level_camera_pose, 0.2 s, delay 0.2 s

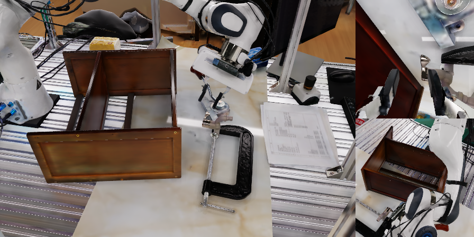R 100 684 847, -45 79 -41, 88 31 -37, 42. Camera 782, 0 67 74, 100 0 0
R525671462455579459588531463042

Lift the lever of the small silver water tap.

R527673464456578455589530466043
